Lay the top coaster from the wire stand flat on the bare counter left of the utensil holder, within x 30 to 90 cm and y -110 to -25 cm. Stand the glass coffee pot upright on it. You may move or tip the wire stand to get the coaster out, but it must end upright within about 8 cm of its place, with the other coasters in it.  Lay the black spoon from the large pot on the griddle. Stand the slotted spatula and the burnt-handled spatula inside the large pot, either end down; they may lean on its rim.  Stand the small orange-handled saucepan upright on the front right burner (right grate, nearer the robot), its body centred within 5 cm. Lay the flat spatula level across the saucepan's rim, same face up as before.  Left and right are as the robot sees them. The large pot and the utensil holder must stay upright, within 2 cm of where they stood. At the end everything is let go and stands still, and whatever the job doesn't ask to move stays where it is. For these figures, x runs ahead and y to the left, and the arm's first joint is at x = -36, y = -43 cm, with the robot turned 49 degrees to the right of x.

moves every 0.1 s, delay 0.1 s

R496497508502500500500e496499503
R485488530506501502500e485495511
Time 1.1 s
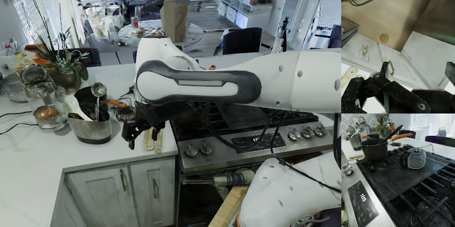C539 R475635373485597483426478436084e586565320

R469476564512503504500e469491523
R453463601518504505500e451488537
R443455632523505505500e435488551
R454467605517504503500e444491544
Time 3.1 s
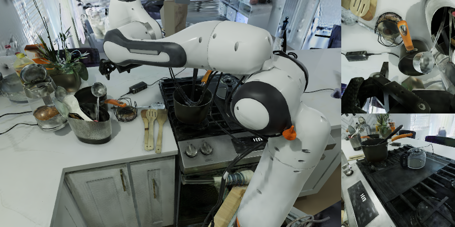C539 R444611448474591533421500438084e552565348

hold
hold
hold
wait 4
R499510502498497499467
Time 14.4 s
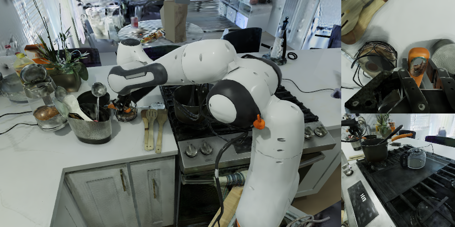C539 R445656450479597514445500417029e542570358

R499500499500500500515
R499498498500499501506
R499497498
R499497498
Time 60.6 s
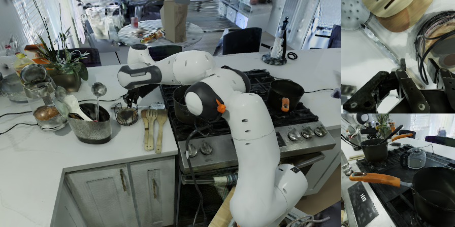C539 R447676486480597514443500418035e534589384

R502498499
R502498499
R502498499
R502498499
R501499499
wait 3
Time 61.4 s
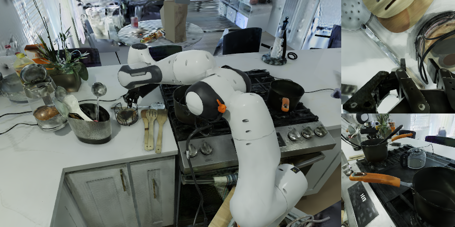C539 R448675486480597514443500418035e534589384

hold
R500487500
R500474500
R500463497501498499523
R500457494502495498523
R500469486504488495520
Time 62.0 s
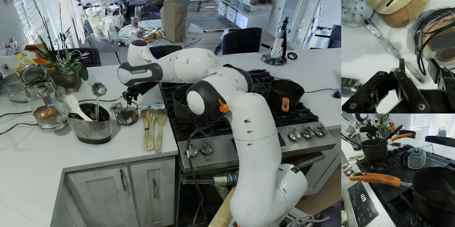C539 R448669486479597515443501418042e535587382

R500482481507482492510
R502496476510478490500
R503504473511477489500
R503505472513476490500
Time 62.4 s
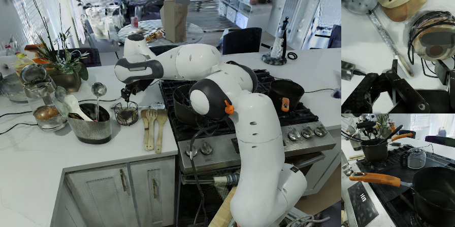C539 R447662481481596519457510410057e536583378

R503503472513475491500
R504501472513475491500
R504500472514474491500
R504500472514474491500
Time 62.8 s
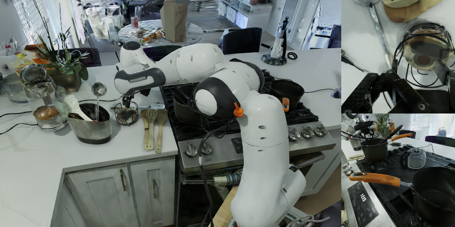C539 R447664474483595527481524405057e538578371

R503500471514474491500
R502500471514475491500
R501499473513476492500
R501498479510482494500
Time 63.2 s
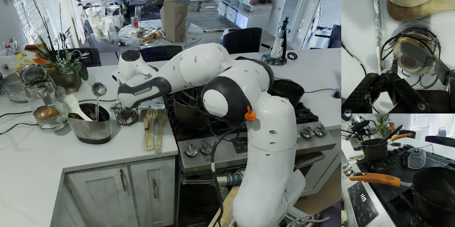C539 R447665466483592536506537407057e541573365

R501498483509484495500
R501497487508486495500
R499497489507487496500
R498497489507488496500
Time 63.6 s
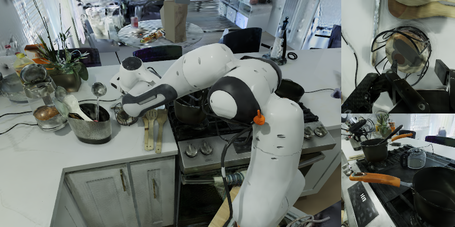C539 R448665461481589541522544413057e544570361

R497496492505490497500
R497496493505491497500
R496496493506490497500
R496496494506491497500
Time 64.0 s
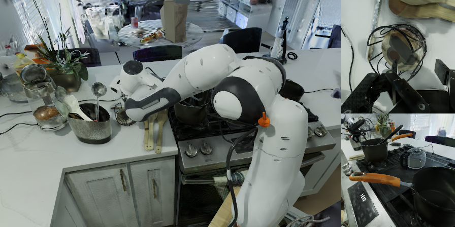C539 R449665458480588543531547417057e545569359

R496497496504493498500
R496496498503496499500
R496496500502497499500
R495495502502498499500
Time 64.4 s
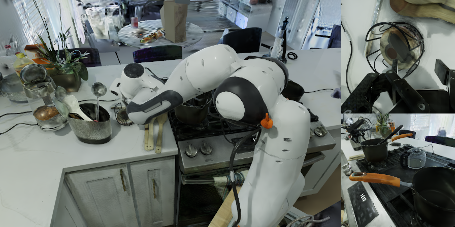C539 R449665457479587544536549420057e546569357

R495496502
R495496502
R496497503
R497497503
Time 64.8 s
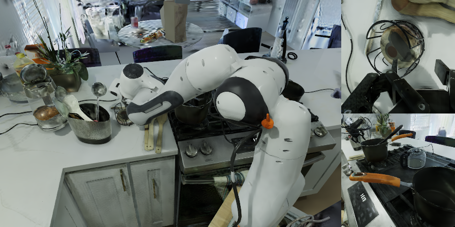C539 R448665456479587545537549421057e546568357

R499498504
R499499504
R500501503
R500502502
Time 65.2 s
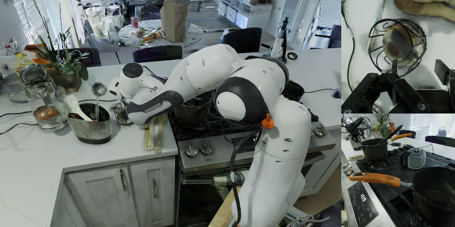C539 R448664457479586545538550422057e546568357

R500503501
R499503501
R499503500
R499502500
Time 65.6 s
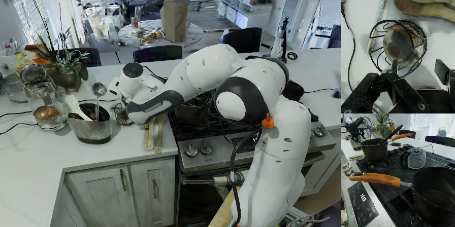C539 R448664457479586545538550422057e546568357

hold
hold
hold
hold
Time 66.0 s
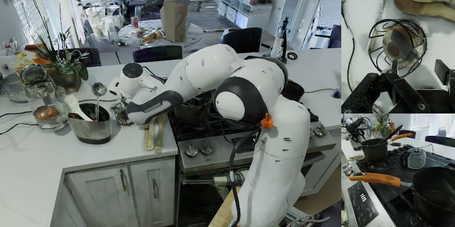C539 R448664457479587545537550422057e546569358

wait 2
R498505506496501498500
R495510512491502497500
R491517518488502496500
R487522521487501496500
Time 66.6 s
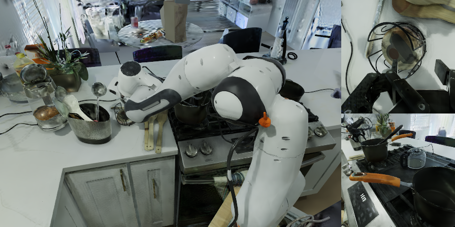C539 R448665458482589543536546419057e545570360

R487527519490499497500
R487530516492498499500
R489530511495498500500
R491527507496498501500
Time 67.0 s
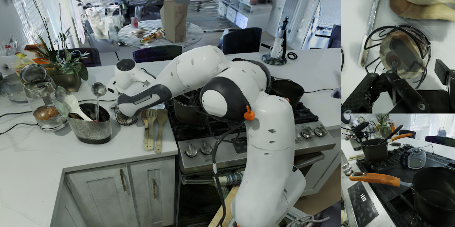C539 R446673463487593535536538415057e540575367

R493519504498497501500
R493515503499497501500
R494512503500497502500
R494508503500497502500
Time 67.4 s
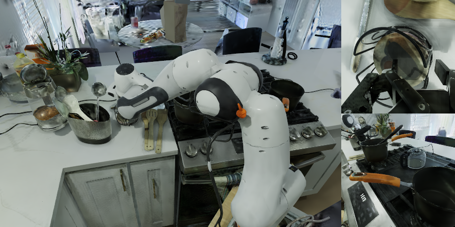C539 R445679464488594533536535414057e537578371

R494508503501497502500
R494508504501497502500
R495507504501497502500
R495508504501497502500
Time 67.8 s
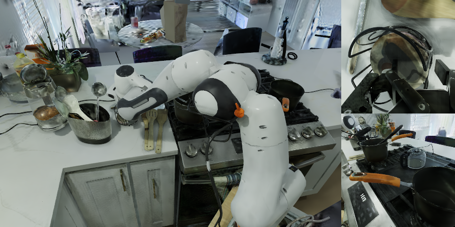C539 R445682464488594532536534413057e536579372

R495509504501497502500
R495508504502497502500
R496508504502497502500
R497508503501498502500
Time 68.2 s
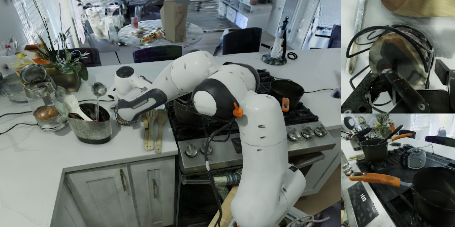C539 R444683465488594532536534413057e536579372

R498508503501498501460
R498508502501498501460
R499508501501498501460
R500512499500498500460
